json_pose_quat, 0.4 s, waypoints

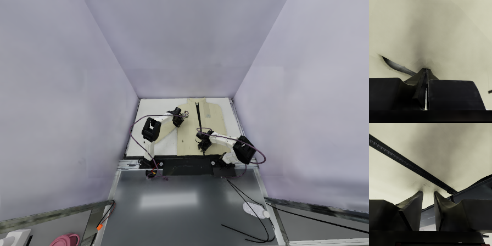R 118 -129 29, 0 0 -100, -75 -66 0, 19. L 364 75 26, 18 -34 -92, -79 -61 8, 0. Camera -153 16 959, 51 0 -86, -1 -100 -1
{"right": {"position": [0.118, -0.129, 0.029], "rotation": [0.000, -0.910, 0.414, 0.000], "gripper": 0.019}, "left": {"position": [0.364, 0.075, 0.026], "rotation": [0.118, 0.885, -0.423, 0.155], "gripper": 0.000}}

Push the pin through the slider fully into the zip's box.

{"right": {"position": [0.112, -0.135, 0.048], "rotation": [-0.017, -0.910, 0.415, 0.005], "gripper": 0.020}, "left": {"position": [0.368, 0.085, 0.021], "rotation": [0.086, 0.889, -0.425, 0.150]}}
